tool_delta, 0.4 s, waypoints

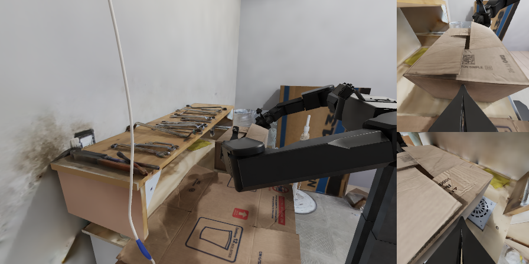R 355 379 1173, -80 55 -24, -30 -2 95, 0. L 184 383 875, 31 37 87, 94 2 -34, 0. Camera 529, 0 32 95, 100 0 0

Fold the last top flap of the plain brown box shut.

R492510478504499500500 L492501465499500498500
